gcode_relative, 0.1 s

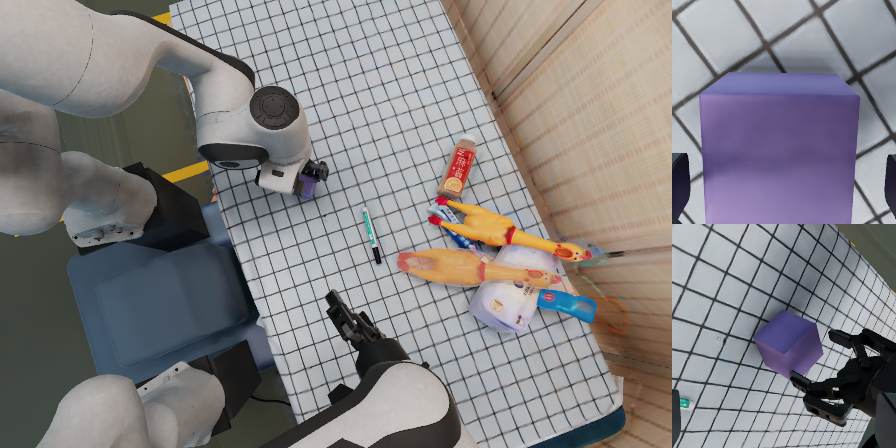R 399 -172 270, -13 72 -68, -37 61 71, 85. L 410 136 84, 1 0 -100, -80 60 -1, 85. Camera 389 -134 936, 7 15 -99, 93 -38 1

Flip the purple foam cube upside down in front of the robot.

T2 G91 G1 X-0.1 Y-0.1 Z-2.9 A0.0 B0.0 C0.0 S85.0
